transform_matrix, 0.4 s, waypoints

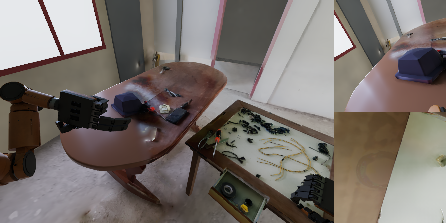R 376 -609 12, 19 13 -97, -93 -30 -22, 15, tips -96 -84 138, -91 -106 142, -55 -105 136, -37 -90 41, -19 -109 34. L 630 314 305, 85 0 -53, 16 -95 27, 151, tips -94 46 167, -183 208 115, -160 232 110, -37 91 42, -19 109 35. Base. Camera 91 -2 739, 80 0 -60, 2 -100 1
right matrix: 0.325 -0.927 0.189 0.376 -0.943 -0.303 0.135 -0.609 -0.068 -0.222 -0.973 0.012; gripper: 0.015; thumb: -0.096 -0.084 0.138; index: -0.091 -0.106 0.142; middle: -0.055 -0.105 0.136; ring: -0.037 -0.090 0.041; little: -0.019 -0.109 0.034
left matrix: 0.503 0.163 0.849 0.630 0.314 -0.949 -0.004 0.314 0.805 0.269 -0.528 0.305; gripper: 0.151; thumb: -0.094 0.046 0.167; index: -0.183 0.208 0.115; middle: -0.160 0.232 0.110; ring: -0.037 0.091 0.042; little: -0.019 0.109 0.035
base: 0.000 0.000 0.000

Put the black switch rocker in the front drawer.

right matrix: 0.325 -0.927 0.185 0.376 -0.943 -0.304 0.133 -0.607 -0.067 -0.217 -0.974 0.022; gripper: 0.013; ring: -0.038 -0.091 0.042
left matrix: 0.495 0.178 0.851 0.630 0.320 -0.947 0.012 0.314 0.808 0.266 -0.526 0.305; index: -0.183 0.207 0.115; middle: -0.159 0.232 0.111
